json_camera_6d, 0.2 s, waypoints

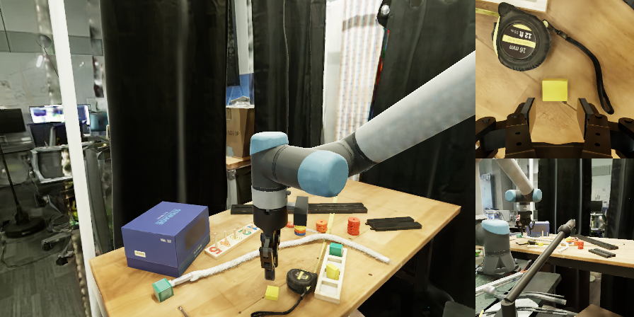R 77 244 610, 5 97 24, -28 25 -93, 39. Camera 466, -5 -97 -24
{"arm": {"position": [0.077, 0.244, 0.610], "rotation": [0.958, 0.021, -0.284, -0.281, 0.246, -0.928], "gripper": 0.039}}

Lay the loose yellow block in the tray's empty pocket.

{"arm": {"position": [0.077, 0.254, 0.614], "rotation": [0.958, 0.022, -0.285, -0.282, 0.246, -0.927], "gripper": 0.039}}
